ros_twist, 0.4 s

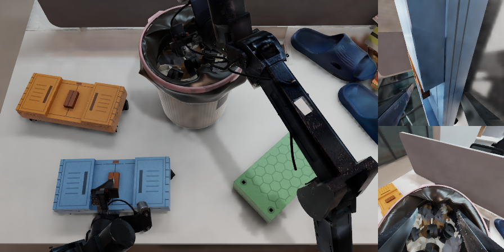R 536 5 314, 75 44 -50, 51 -86 0, 69. L 213 203 54, 85 5 -53, -53 -1 -85, 81. Camera 3 -4 855, 45 2 -89, 2 -100 -2

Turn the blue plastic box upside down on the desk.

right_twist: {linear: {x: 0.000, y: 0.000, z: 0.000}, angular: {x: 0.00, y: 0.00, z: 0.00}}
right_gripper: {position: 0.070}
left_twist: {linear: {x: 0.029, y: 0.000, z: 0.079}, angular: {x: -0.02, y: -0.25, z: 0.00}}
left_gripper: {position: 0.069}
